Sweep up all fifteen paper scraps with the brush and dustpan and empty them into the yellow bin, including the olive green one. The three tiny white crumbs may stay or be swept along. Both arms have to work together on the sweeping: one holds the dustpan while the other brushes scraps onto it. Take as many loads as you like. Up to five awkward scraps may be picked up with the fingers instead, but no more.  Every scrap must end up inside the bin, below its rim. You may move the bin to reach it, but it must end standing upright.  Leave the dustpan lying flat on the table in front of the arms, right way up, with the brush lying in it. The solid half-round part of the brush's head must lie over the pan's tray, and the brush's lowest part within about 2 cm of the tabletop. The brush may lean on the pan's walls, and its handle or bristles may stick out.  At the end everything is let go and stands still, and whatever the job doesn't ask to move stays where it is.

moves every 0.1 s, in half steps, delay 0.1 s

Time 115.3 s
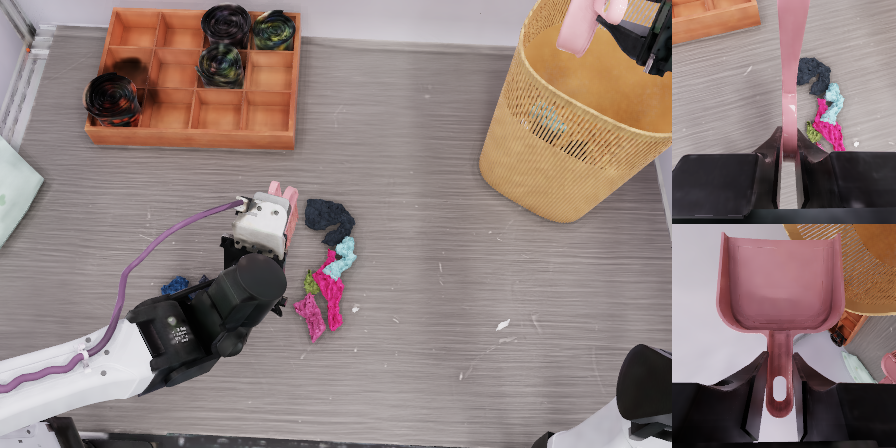C566 R577615361478552582486582444025 L487689323524549584596498474010

R518558499476512502490 L484492505501498506491
R514546498482508501490 L485490506
R507528498489504502490 L489490504
R502510497 L493492502
hold
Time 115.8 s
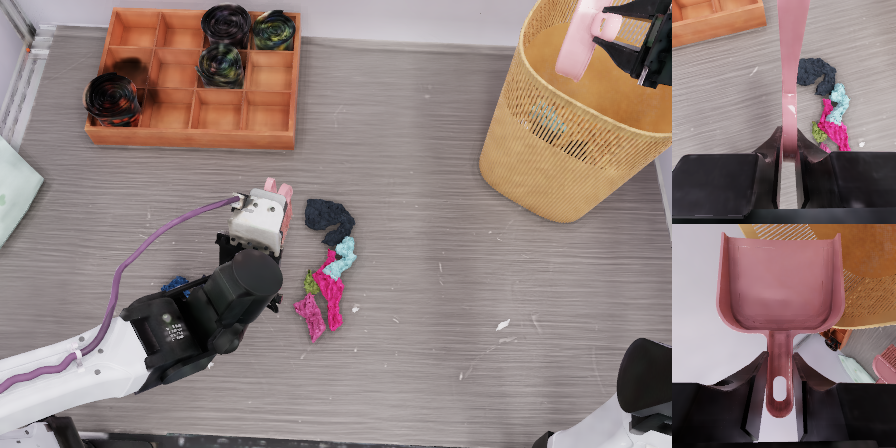C566 R580623361482561577481575436025 L485687323523549584597500474010

R498494499
R498492499
R497490500
R497490500
R497490500
R497490500
R497490500
R497490500
R497492500
R497492500
R497492500
R498492499
R498492499
R498492499
R500492500
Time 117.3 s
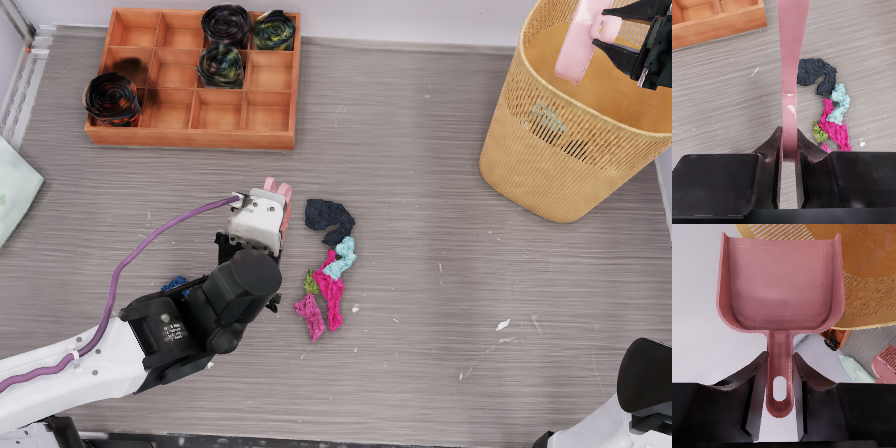C566 R580624361481562576481574436025 L485687323523549584597500474010

R500494500
R507498498504496481490 L509502494
R515504496505492464490 L520502487
R522506491509484437490 L550508463501508498491
R531506488512480417490 L580512440501514498491
R532502484509474400490 L614512413500524497491
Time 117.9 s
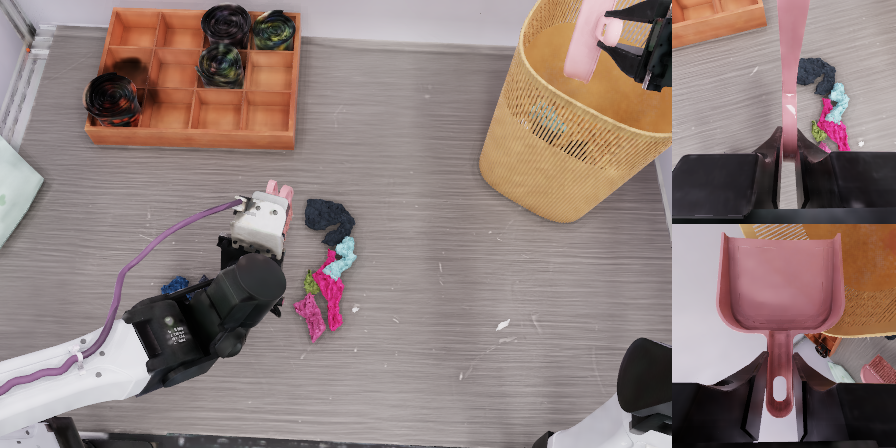C566 R582624361486562577494578437025 L487688321523549584596501473010

R531496478511468388490 L631504403500528497491
R532488477509466384490 L640492405502528491491
R536482475508466382490 L639488406502528487491
R534478481508466389490 L600518435502520487491
R530480487507466393490 L566546462502512487491
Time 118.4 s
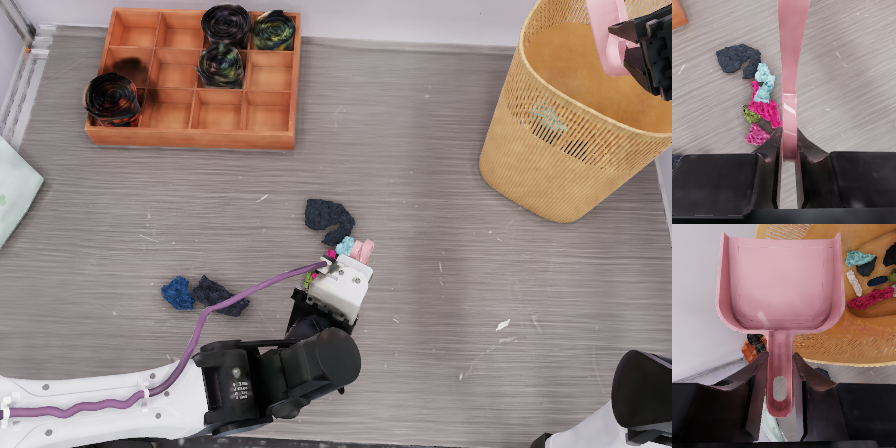C566 R585623358504559581551568448025 L512689303541548577588499453010

R494474451510462413490 L529564484500504493491
R462470414513458432490 L506576492501500498491
R436464368518454446490 L492570491498500506491
R424450344526452452490 L487558490498500509491
R422464337529452454490 L490536493
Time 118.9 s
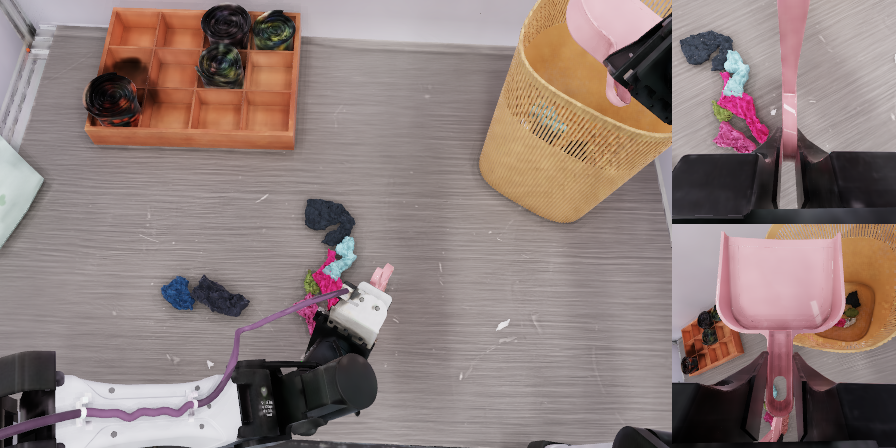C566 R579619344506550586586542470025 L516700300544548576587499450010

R421486342527452457490 L494524491
R425528352521452461490 L495520494
R432558360515452464490 L494520491
R441594379508452469490 L486524499499506502491
R448612392504454471490 L479528505500512500491
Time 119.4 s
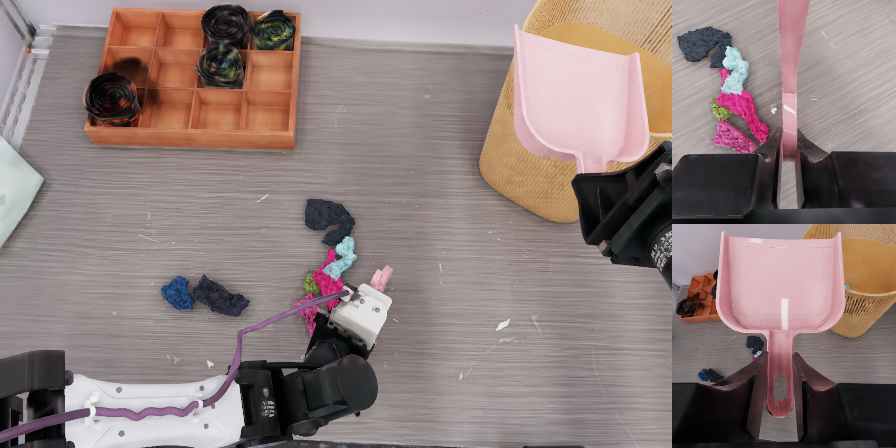C566 R564617309486533593597525506025 L516701300544548576587500450010

R464642431497462473490 L452526521500514500491
R471658461493468472490 L437510538501516498491
R488672503489478472490 L410510548499516504491
R496678522486484472490 L401510546498516509491
R507674535486490472490 L406510540498518509491
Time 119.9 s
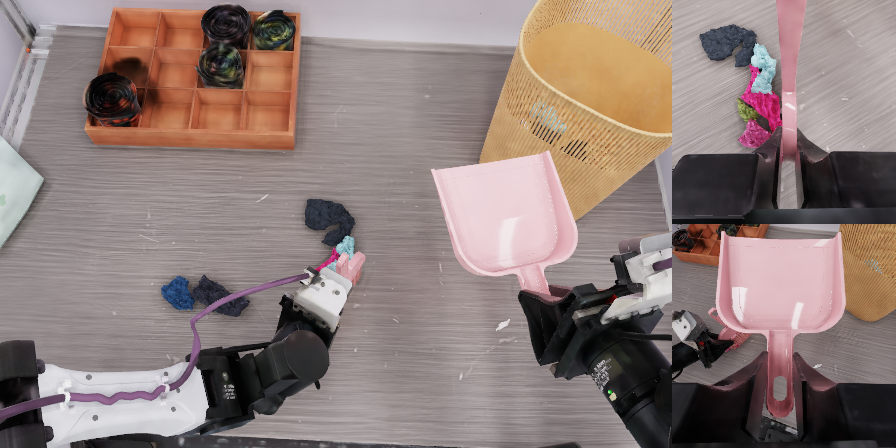C566 R557644294470538588595512527025 L504703307546546576586497449010

R511670536487492473490 L409510535498520509491
R517668535489494474490 L411510536498520509491
R517668530489494477490 L411510536497520508491
R517648520488494479490 L414508536496518505491
R513630512488496483490 L418508534498514503491
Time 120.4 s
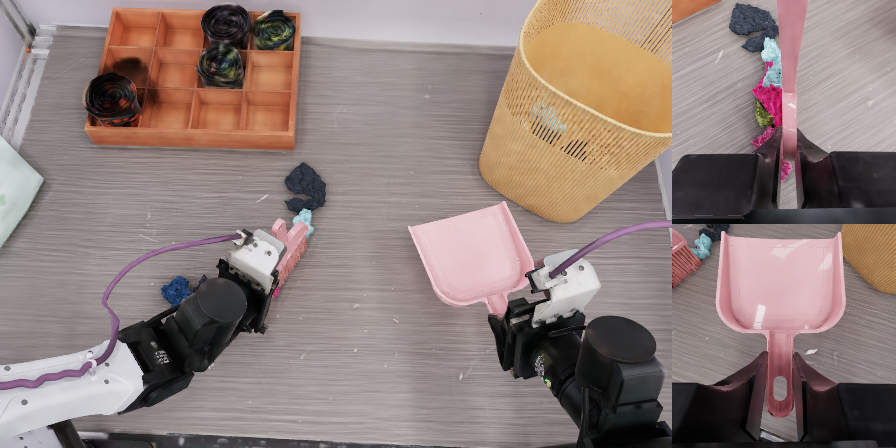C566 R559679298473554580595503531025 L483703319545548576586499450010

R510596503488498489490 L432506524498508503491
R510580497486500492490 L448502516496502502491
R509554494489500494490 L476502502496504502491
R507536498492500494490 L493504492496508502492
R507526498494500495490 L505516469488510509491
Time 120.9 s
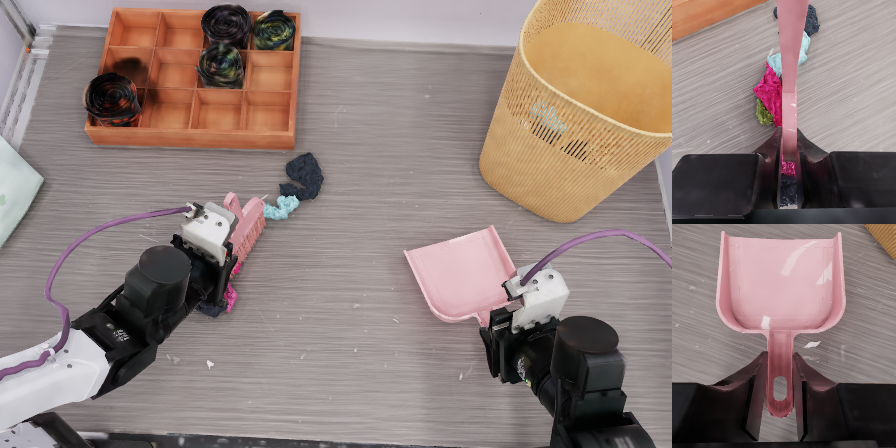C566 R560693297474560576595501532025 L470703327540548578589500454010

R504524498494500495490 L509526452482508514491
R505526496494500495490 L533478452483526512491
R505526496494500495490 L554432458486542509491
R505524496492500497490 L582410524494564501491
R505518496495502496490 L605404583505582494491
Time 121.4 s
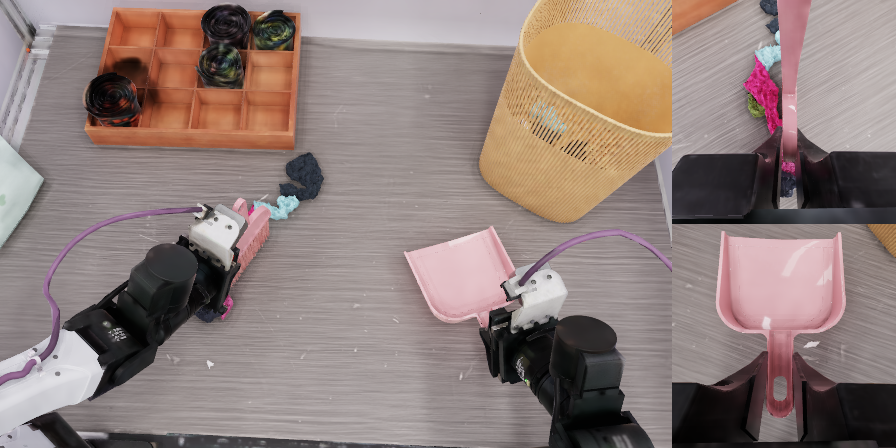C566 R561695297474561575595500532025 L473698323544553573585502447010

R503508500 L598452623502582494491
L583494629500578497491
L569510601498570496491
R502496501 L562492584502562491491
L546484562503542490491
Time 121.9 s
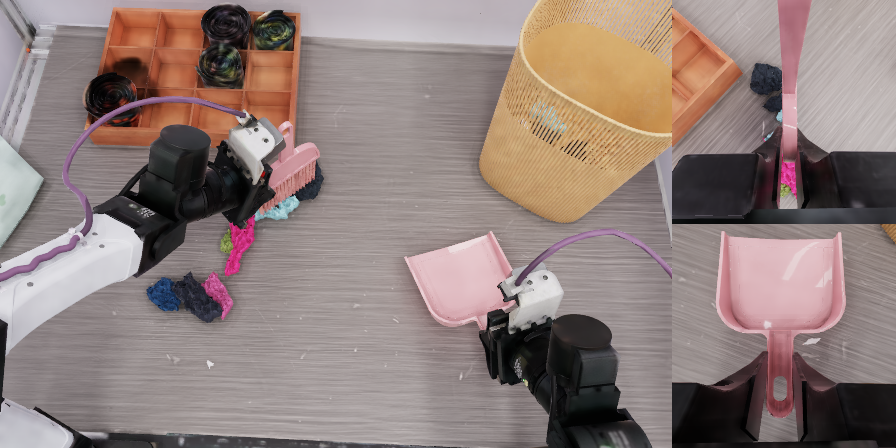C566 R561697297475562574595500532025 L485693350566553554564500423010

L531490545502526491491
L519498514499518494491
L516500499498516496491
L514494491498514496491
L514488491499514494491
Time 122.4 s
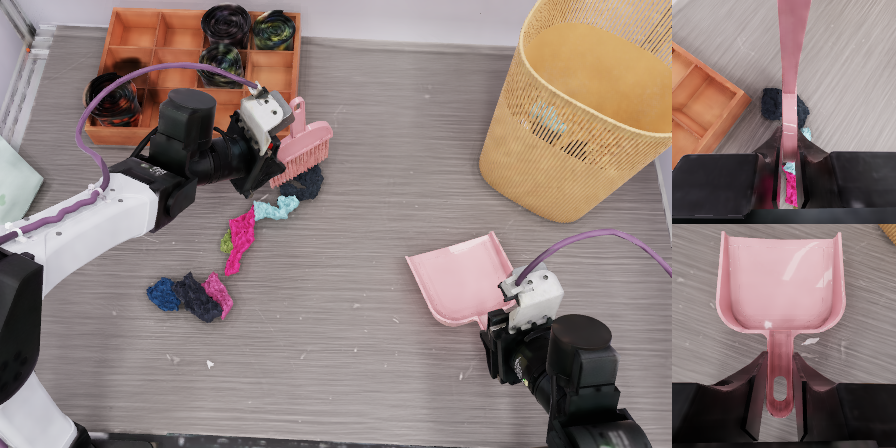C566 R561697297476562574595499531025 L488693359571551549557500418010

L515488494499512494491
L515488494499512494491
L512488494499510494491
L509494494498508496491
L504500495
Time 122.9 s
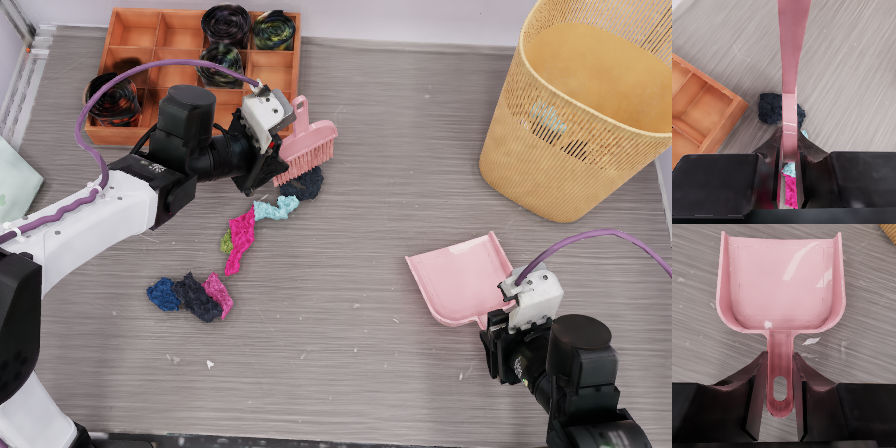C566 R561697297476562574595499532025 L490691358574549546553499415010

L502504497
hold
hold
hold
hold
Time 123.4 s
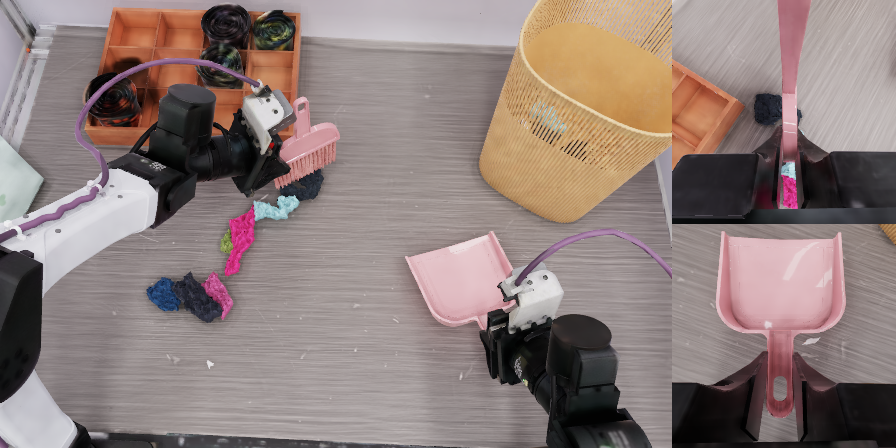C566 R561697297476562574595499532025 L490692358575549544552498414010

R496492509503508502490 L496500495500500500491
R492484521506518505490 L493500490497502500491
R453478527507514508490 L484496481494504501491
R421472533510512510490 L475492474493506500491
R375470521507504510490 L459484465491508498491
R348458517509504512490 L451476456491510496491
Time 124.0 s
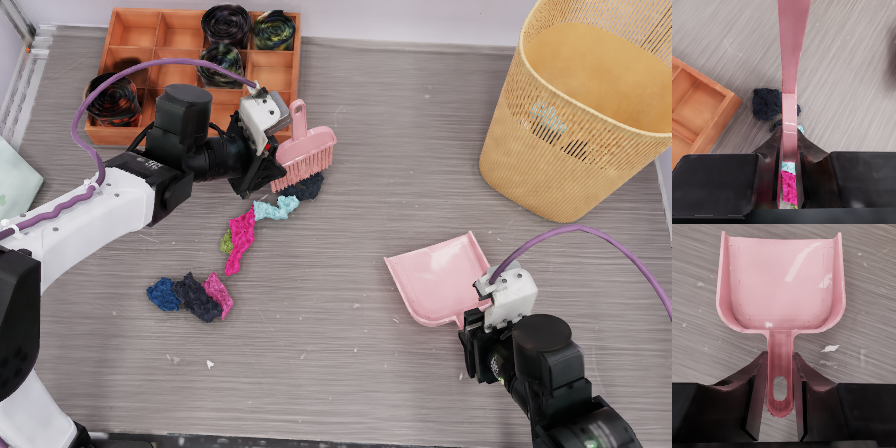C566 R551698297472564572594501535025 L488693357575551542551495414010

R333450501514504515490 L436472445492510494491
R328452484517506520490 L429480435489510494491
R338468457519504519490 L424492428486510495491
R345476440517502518490 L422500427484510495491
R347476434515502514490 L423504426484510495491
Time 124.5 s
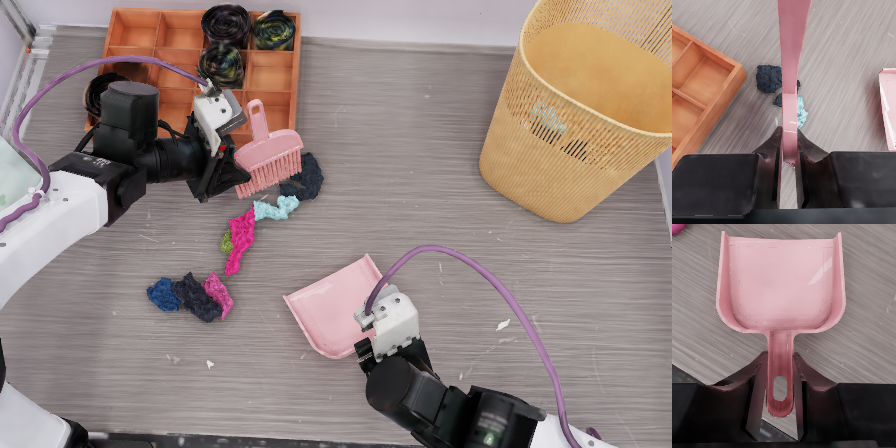C566 R518698287461565565586500551025 L474688352577550538549490414010

R348474432514502511490 L426504422485510494491
R360478434513502512490 L428504419486510492491
R377484431515500514490 L431504419486508492491
R427506454505500504490 L434506418486508489491
R467524473499498492490 L435506417486506489491
